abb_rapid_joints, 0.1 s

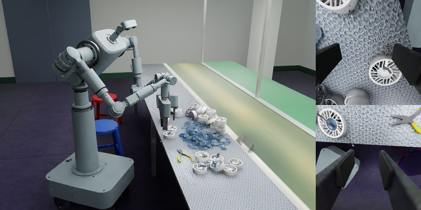R joints -2 86 -145 85 -143 107 26, 481 -139 135, 0 0 -100, 52 -85 0, 43. L joints -143 -94 134 -112 -3 114 41, 399 180 55, 6 -8 -100, -100 -5 -5, 88. Camera 999 -1675 866, -32 88 -34, 94 34 0
T_ROB_R: MoveAbsJ [-1.9,86.5,-144.7,84.9,-143.4,106.5,25.7], vmax, fine, tool0;
T_ROB_R: g_MoveTo 43.2;
T_ROB_L: MoveAbsJ [-143.4,-94.4,134.3,-111.6,-3.2,114.4,41.1], vmax, fine, tool0;
T_ROB_L: g_MoveTo 88.0;

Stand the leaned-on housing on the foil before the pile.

T_ROB_R: g_MoveTo 43.0;
T_ROB_L: MoveAbsJ [-140.9,-92.9,133.2,-115.5,-1.9,118.7,50.9], vmax, fine, tool0;
